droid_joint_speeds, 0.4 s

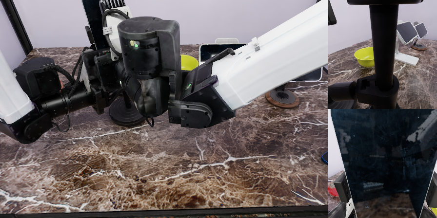R joints 80 123 82 38 50 0, 260 124 229, 90 44 -4, 44 -90 2, 85. L joints -30 114 24 85 25 3, 321 129 104, 56 -82 -8, -82 -57 0, 16. Camera -157 32 435, 75 -1 -66, -2 -100 -1

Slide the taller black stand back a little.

[0.01, 0.00, 0.01, 0.00, 0.01, 0.00, 0.10, 0.00, 0.00, 0.00, 0.00, 0.00, 0.00, 1.00]
